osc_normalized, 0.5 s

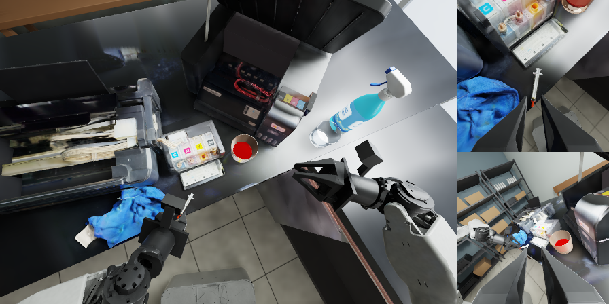R 653 -236 170, 38 92 -11, 78 -38 -50, 25. L 578 47 31, 49 -22 -84, -40 -91 1, 25. Base. Camera 598 -46 535, 28 -10 -96, -7 -99 8

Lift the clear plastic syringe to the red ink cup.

[0.000, 0.000, 0.000, 0.000, 0.000, 0.000, 0.46, 0.019, -0.012, -0.075, -0.003, 0.005, -0.013, 0.44, 0.000, 0.000, 0.000]
